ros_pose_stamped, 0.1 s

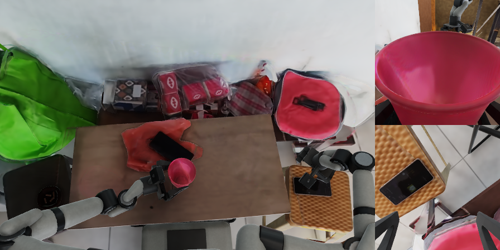R 335 -483 -32, 0 6 -100, 68 74 5, 89. L 286 9 121, 27 -95 -17, -96 -28 0, 77. Camera 64 -9 1048, 40 -1 -92, -3 -100 -1
right_pose: {position: {x: 0.3348, y: -0.4828, z: -0.0316}, orientation: {x: -0.362, y: -0.932, z: -0.028, w: 0.010}}
right_gripper: {position: 0.0888}
left_pose: {position: {x: 0.2859, y: 0.0091, z: 0.1212}, orientation: {x: 0.612, y: -0.460, z: 0.513, w: 0.388}}
left_gripper: {position: 0.0766}

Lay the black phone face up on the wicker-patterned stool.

right_pose: {position: {x: 0.3446, y: -0.4584, z: 0.0006}, orientation: {x: -0.279, y: -0.960, z: -0.037, w: -0.004}}
right_gripper: {position: 0.0900}
left_pose: {position: {x: 0.2929, y: 0.0245, z: 0.1430}, orientation: {x: 0.613, y: -0.457, z: 0.514, w: 0.390}}
left_gripper: {position: 0.0597}
